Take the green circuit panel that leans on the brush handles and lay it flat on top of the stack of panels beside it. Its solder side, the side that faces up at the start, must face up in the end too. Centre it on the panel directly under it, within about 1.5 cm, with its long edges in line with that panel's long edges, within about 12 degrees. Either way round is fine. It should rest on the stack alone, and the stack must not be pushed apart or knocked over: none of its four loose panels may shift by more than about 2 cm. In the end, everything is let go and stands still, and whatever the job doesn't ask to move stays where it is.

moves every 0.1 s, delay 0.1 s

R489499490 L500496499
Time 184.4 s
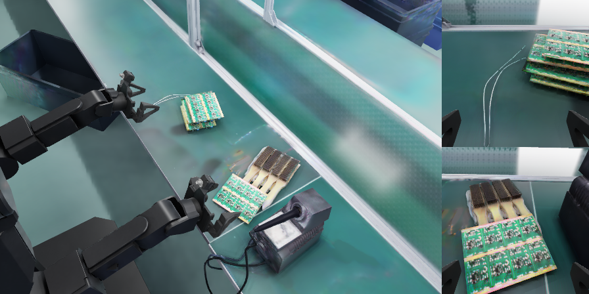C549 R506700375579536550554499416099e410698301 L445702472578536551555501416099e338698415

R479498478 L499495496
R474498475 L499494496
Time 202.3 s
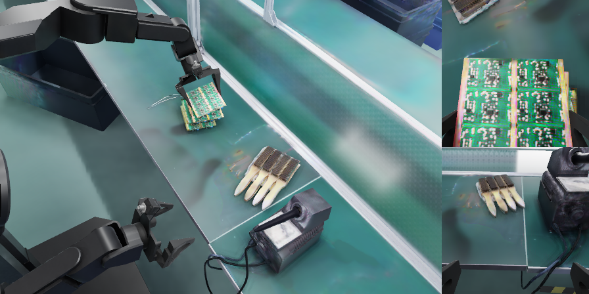C549 R480688352579536550554499416099e383686279 L489698464536575444409518464097e413621473

L497504500
hold
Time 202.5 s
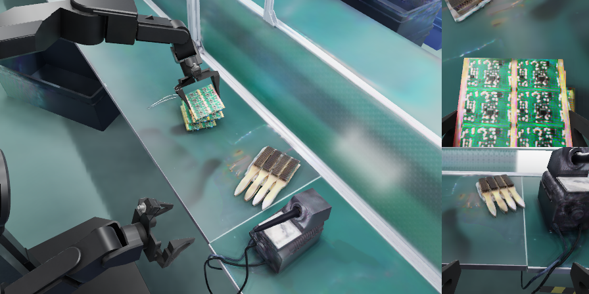C549 R480688352579536550554499416099e383686279 L488699464536575444408517464097e413622473

hold
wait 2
L500500501500499500514
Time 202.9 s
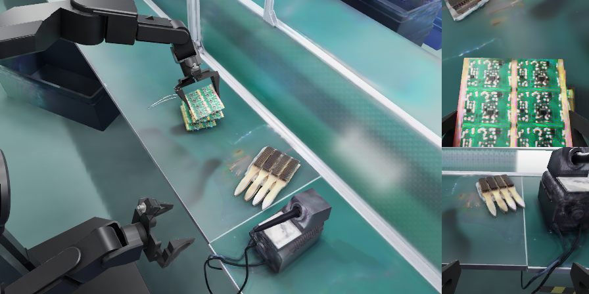C549 R480688352579536550554499416099e383686279 L488699464536575444408517464097e413622473

hold
hold
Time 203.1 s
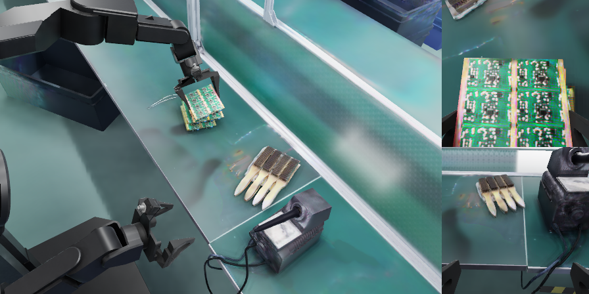C549 R480688352579536550554499416099e383686279 L488700464535576445408517464097e413622473

hold
hold
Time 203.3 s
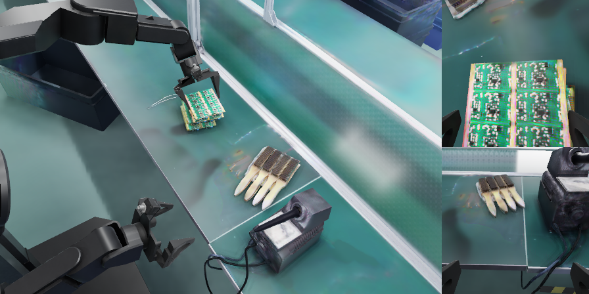C549 R480688352579536550554499416099e383686279 L488700464535576445408517464099e413622473

hold
L501497496496501499500
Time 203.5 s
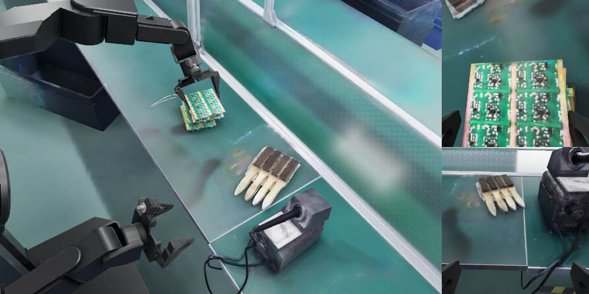C549 R480688352579536550554499416099e383686279 L488700464535576445408517464099e413622473

L502493491493501498500
L501492493494501498500
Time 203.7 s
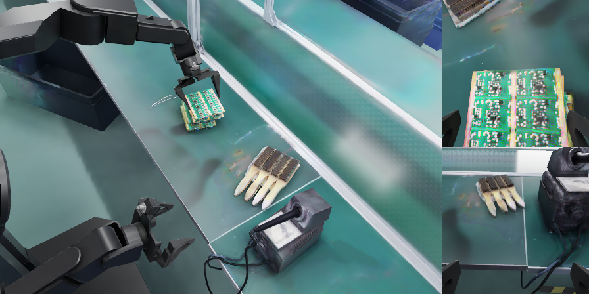C549 R480688352579536550554499416099e383686279 L489698463536572441408517464099e413622473

L502490492493501497500
L500487497495501498500
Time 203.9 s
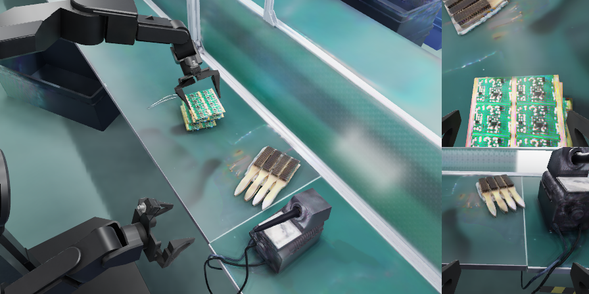C549 R480688352579536550554499416099e383686279 L489697461537569437408517464099e413622473

L499485503497500499500
L498479511
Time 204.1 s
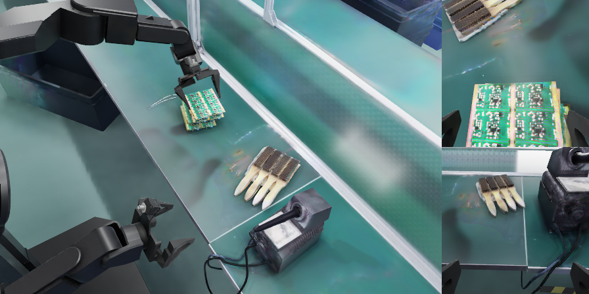C549 R480688352579536550554499416099e383686279 L489696460537566435408516464099e413622473

L494475521
L494469530
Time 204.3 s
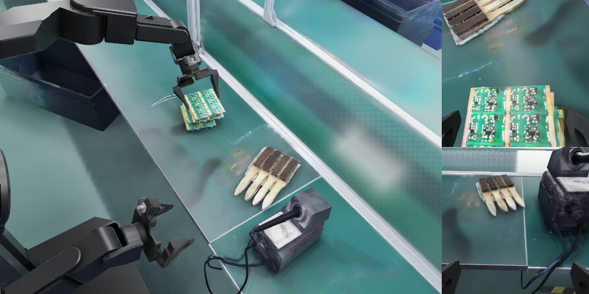C549 R480688352579536550554499416099e383686279 L487694460536564433408514464099e412621474

L494467533503500498500
L496478522
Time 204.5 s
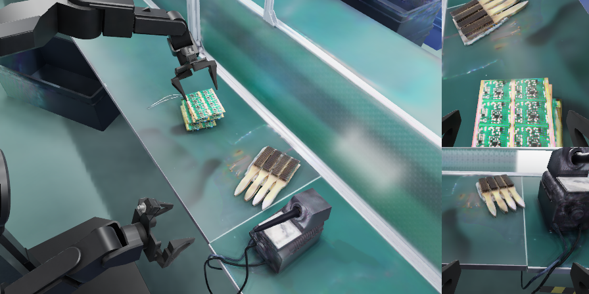C549 R480688352579536550554499416099e383686279 L486689465537564433408515464099e411618475

L500489512
L500494506
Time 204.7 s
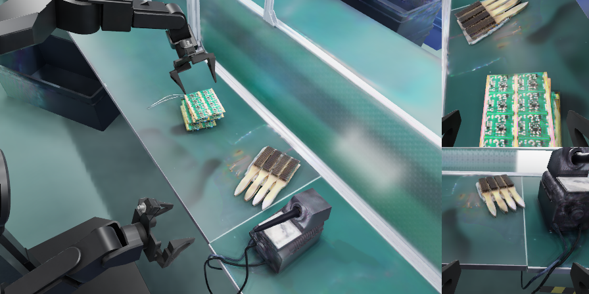C549 R480688352579536550554499416099e383686279 L485686467537564433408516464099e410615476

L500495506
L500494506
L500494506
L501494506
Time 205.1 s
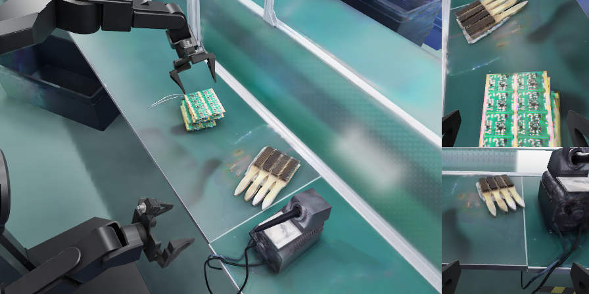C549 R480688352579536550554499416099e383686279 L485686467537565433408516464099e410615476

L501495505
L500498502
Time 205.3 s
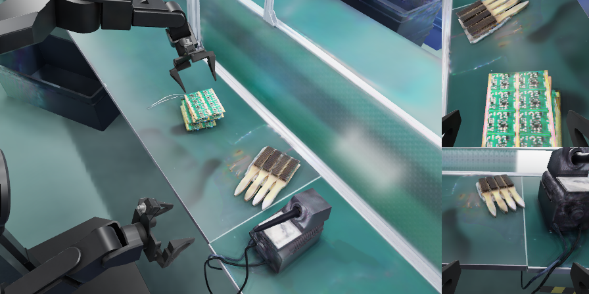C549 R480688352579536550554499416099e383686279 L485685468537565434408516464099e410615476

hold
hold
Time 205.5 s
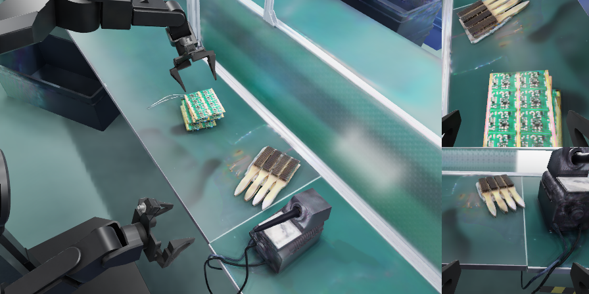C549 R480688352579536550554499416099e383686279 L485685469537565434408516464099e410614476

hold
hold
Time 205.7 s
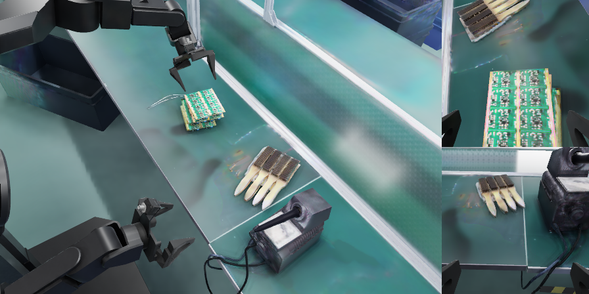C549 R480688352579536550554499416099e383686279 L485685469538565434408516464099e410614476

hold
hold
